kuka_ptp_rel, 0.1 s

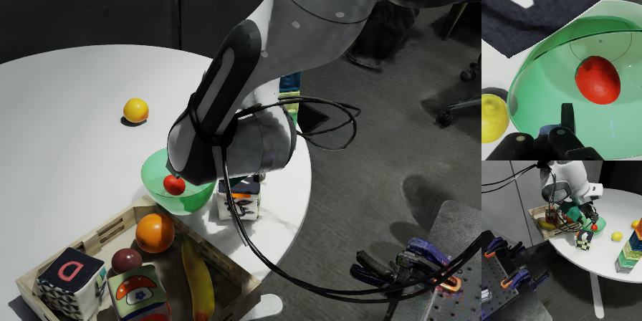R joints -5 36 4 -126 33 192 -24, 639 -94 107, 47 -11 -88, 21 98 0, 55. Camera 149 545 830, 38 -64 -66, -86 -51 0

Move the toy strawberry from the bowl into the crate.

GRIP(55.6)
